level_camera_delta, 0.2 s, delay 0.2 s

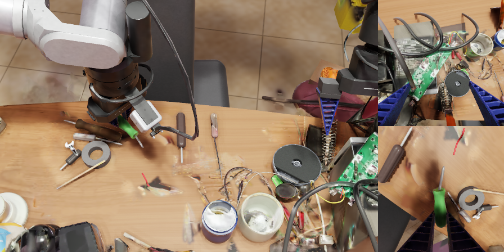R -142 677 420, 0 100 0, -72 0 -70, 21. L 290 556 322, -7 84 -54, -99 0 12, 103. Camera 753, 0 86 52, 100 0 0

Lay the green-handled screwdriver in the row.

R529501517499534500479 L500500500500500500500
